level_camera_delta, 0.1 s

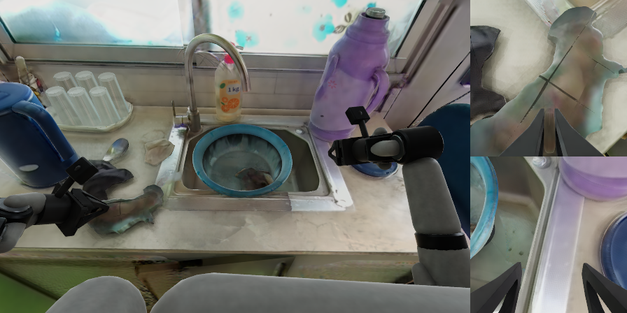R 312 460 469, -14 74 66, 98 1 20, 55. L -298 483 292, 40 77 50, 78 -1 -62, 9. Base. Camera 725, 2 72 70, 100 -3 0

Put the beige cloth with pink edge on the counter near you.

R500500500500500500499 L500500500500500500523 B500500500
